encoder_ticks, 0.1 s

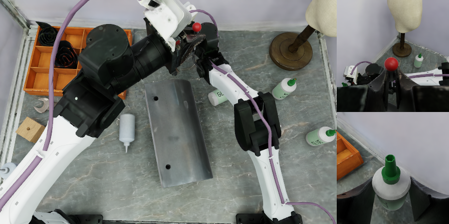R joints 20 153 119 28 -22 -3, 664 -1 101, 74 67 -8, 67 -74 -1, 50. L joints -37 98 104 -6 17 2, 401 -54 442, 58 -82 0, -82 -58 -3, 9. Camera 116 2 866, 29 0 -96, -1 -100 0
2272,3794,3407,2372,1803,2010,50,1627,3168,3235,1975,2246,2071,9

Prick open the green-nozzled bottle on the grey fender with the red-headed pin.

2275,3823,3403,2398,1808,2010,7,1627,3168,3235,1975,2246,2071,0
